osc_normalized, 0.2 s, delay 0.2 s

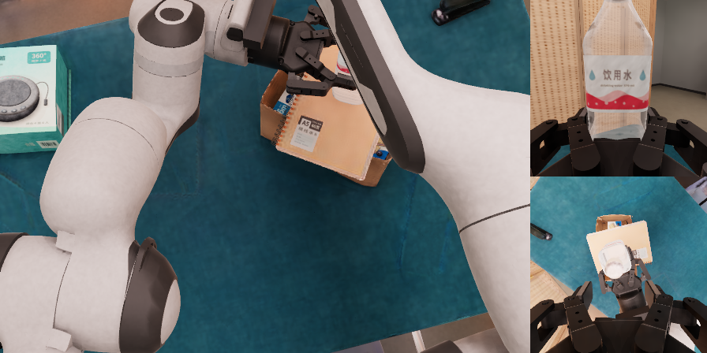R 554 -251 495, 0 0 -100, -70 71 0, 60. L 553 -260 294, -46 -89 1, -89 46 0, 53. Camera 118 -33 1252, 29 -6 -95, -21 -98 0

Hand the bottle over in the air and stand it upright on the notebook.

[0.003, -0.015, -0.085, 0.002, -0.003, -0.002, -0.40, 0.000, 0.000, 0.000, 0.000, 0.000, 0.000, 0.68]
